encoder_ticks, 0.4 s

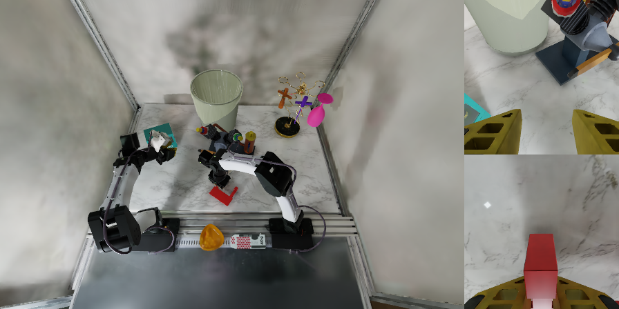R joints 58 119 86 -56 -6 92, 196 32 27, -8 6 -100, -57 -82 0, 13. L joints 14 64 43 -23 49 37, 309 239 204, 62 -64 -45, -72 -69 0, 36. Camera -172 -11 952, 51 -2 -86, 0 -100 2
2712,3404,3024,1409,1985,3089,13,2205,2778,2539,1783,2604,2464,36

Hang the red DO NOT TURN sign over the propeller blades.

2682,3189,2882,1574,1872,2987,0,2205,2778,2539,1783,2604,2464,36
